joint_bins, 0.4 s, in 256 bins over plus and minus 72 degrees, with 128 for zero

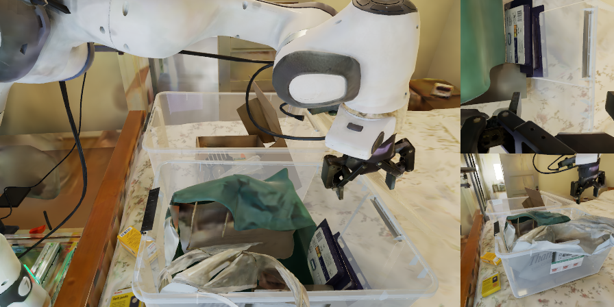R joints 34 30 -44 -84 32 115 74, 736 39 275, 22 15 -96, 97 1 23, 88. Camera 470 -399 661, 3 83 -56, 100 -4 0

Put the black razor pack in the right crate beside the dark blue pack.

128 127 128 128 126 128 129 255
